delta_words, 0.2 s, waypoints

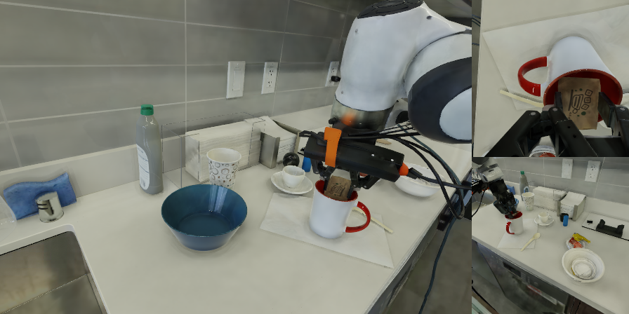R 243 279 463, 16 95 27, -87 1 49, 45. Camera 393, 3 43 90, 100 -8 0

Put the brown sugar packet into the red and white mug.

R left 1 down 2 away 1 ccw 1 close 40
